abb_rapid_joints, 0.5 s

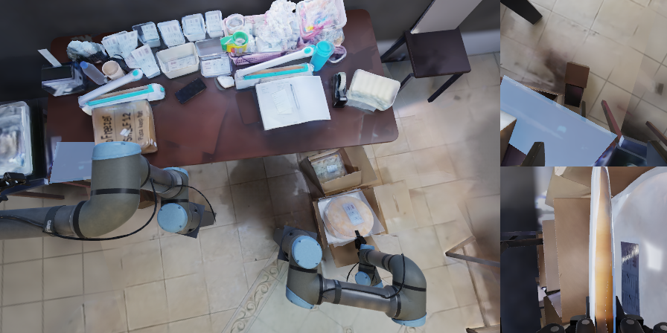R joints -175 -179 -90 -42 154 -44, 141 -699 -371, 87 34 -35, -32 -13 -94, 15. L joints 18 -94 -84 -92 89 238, -29 819 339, 0 -1 -100, -77 64 0, 88. Camera 81 -27 1258, 19 5 -98, 24 -97 0
T_ROB_R: MoveAbsJ [-175.0,-179.1,-90.2,-42.2,153.6,-44.3], vmax, fine, tool0;
T_ROB_R: g_MoveTo 15.0;
T_ROB_L: MoveAbsJ [18.1,-94.1,-84.1,-92.0,88.5,237.7], vmax, fine, tool0;
T_ROB_L: g_MoveTo 87.5;

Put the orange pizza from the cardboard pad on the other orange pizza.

T_ROB_R: MoveAbsJ [-175.0,-180.7,-88.0,-44.3,153.6,-45.9], vmax, fine, tool0;
T_ROB_R: g_MoveTo 0.2;
T_ROB_L: g_MoveTo 87.6;
